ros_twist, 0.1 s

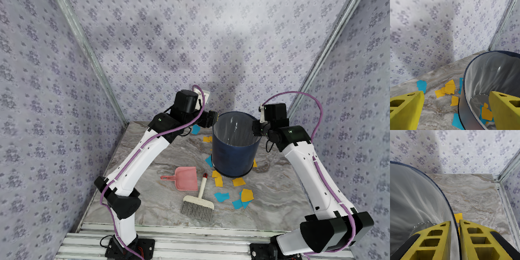R 433 -256 324, 79 -8 -61, -4 -100 7, 7. L 433 -11 402, 77 -49 -42, -51 -86 5, 69. Camera -65 9 831, 68 4 -73, 4 -100 -2

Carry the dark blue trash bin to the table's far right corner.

right_twist: {linear: {x: 0.043, y: -0.102, z: -0.003}, angular: {x: 0.03, y: -0.02, z: -0.25}}
right_gripper: {position: 0.000}
left_twist: {linear: {x: -0.084, y: 0.037, z: 0.003}, angular: {x: 0.16, y: 0.09, z: -0.23}}
left_gripper: {position: 0.071}
